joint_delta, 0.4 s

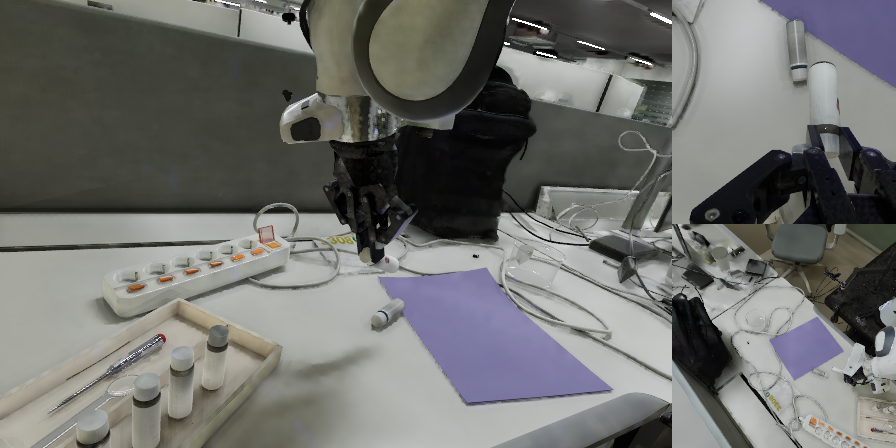R joints 31 6 -21 -144 -33 146 -70, 461 31 157, 7 -35 -93, -95 -31 4, 20. Camera 75 327 366, 80 -49 -36, -45 -87 18

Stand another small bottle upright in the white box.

R431520564540895497121480
